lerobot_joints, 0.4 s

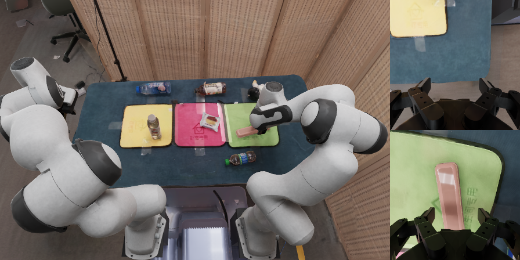R joints -56 23 45 -139 -36 151 54, 482 -301 63, 1 -1 -100, -98 -19 -1, 76. L joints 11 -18 28 -134 10 117 79, 342 553 312, -1 1 -100, -100 1 1, 85. Camera -183 23 1161, 50 1 -86, 1 -100 0
{"right_j1.pos": -55.9, "right_j2.pos": 23.4, "right_j3.pos": 45.5, "right_j4.pos": -138.5, "right_j5.pos": -36.5, "right_j6.pos": 150.8, "right_j7.pos": 54.3, "right_grip.pos": 89, "left_j1.pos": 10.7, "left_j2.pos": -18.2, "left_j3.pos": 28.4, "left_j4.pos": -133.9, "left_j5.pos": 10.5, "left_j6.pos": 117.1, "left_j7.pos": 78.7, "left_grip.pos": 100}

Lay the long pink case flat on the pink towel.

{"right_j1.pos": -51.7, "right_j2.pos": 28.0, "right_j3.pos": 42.4, "right_j4.pos": -135.1, "right_j5.pos": -39.9, "right_j6.pos": 150.3, "right_j7.pos": 51.2, "right_grip.pos": 89, "left_j1.pos": 10.7, "left_j2.pos": -18.2, "left_j3.pos": 28.4, "left_j4.pos": -133.9, "left_j5.pos": 10.5, "left_j6.pos": 117.1, "left_j7.pos": 78.7, "left_grip.pos": 100}
